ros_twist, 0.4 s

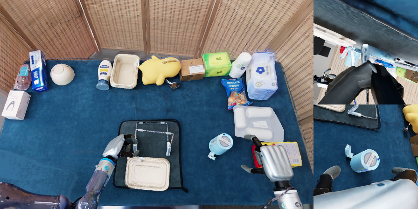R 337 -354 185, 37 48 -80, 92 -6 39, 93, tips 2 71 140, -1 152 145, -20 74 102, -28 69 77, -43 71 65. L 370 52 47, 11 -91 -40, 91 25 -34, 32, tips 2 93 119, 20 126 142, 28 80 100, 37 74 77, 49 74 66. Camera 236 -29 864, 38 0 -93, 1 -100 1

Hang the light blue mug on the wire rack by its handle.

right_twist: {linear: {x: 0.035, y: 0.027, z: -0.030}, angular: {x: -0.40, y: 0.10, z: 0.50}}
right_gripper: {position: 0.092}
right_thumb: {thumb_x: 0.000, thumb_y: 0.000, thumb_z: 0.000}
right_index: {index_x: 0.000, index_y: 0.000, index_z: 0.000}
right_middle: {middle_x: 0.000, middle_y: 0.000, middle_z: 0.000}
right_ring: {ring_x: 0.000, ring_y: 0.000, ring_z: 0.000}
right_little: {little_x: 0.000, little_y: 0.000, little_z: 0.000}
left_twist: {linear: {x: -0.012, y: 0.088, z: 0.044}, angular: {x: 0.00, y: -0.01, z: -0.01}}
left_gripper: {position: 0.039}
left_thumb: {thumb_x: 0.000, thumb_y: 0.000, thumb_z: 0.000}
left_index: {index_x: 0.000, index_y: 0.000, index_z: 0.000}
left_middle: {middle_x: 0.000, middle_y: 0.000, middle_z: 0.000}
left_ring: {ring_x: 0.000, ring_y: 0.000, ring_z: 0.000}
left_little: {little_x: 0.000, little_y: 0.000, little_z: 0.000}
